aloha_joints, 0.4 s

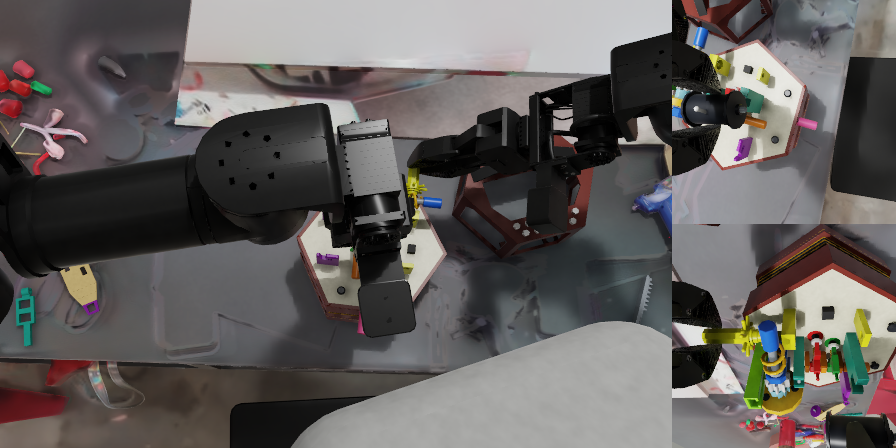R joints -74 -44 95 -70 35 -47 10, 483 -79 158, 11 71 -70, 12 69 72, 16. L joints -74 33 -87 -117 -24 -1 -87, 355 6 232, 8 -5 -100, -8 100 -5, 31. Camera 151 56 914, 31 -2 -95, -5 -100 0
[-1.297, 0.579, -1.517, -2.035, -0.418, -0.016, -1.527, 0.33, -1.285, -0.761, 1.651, -1.227, 0.612, -0.814, 0.175, 0.17]

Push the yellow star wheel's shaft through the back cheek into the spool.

[-1.360, 0.391, -1.600, -1.876, -0.469, -0.119, -1.503, 0.00, -1.285, -0.761, 1.651, -1.227, 0.612, -0.814, 0.175, 0.00]
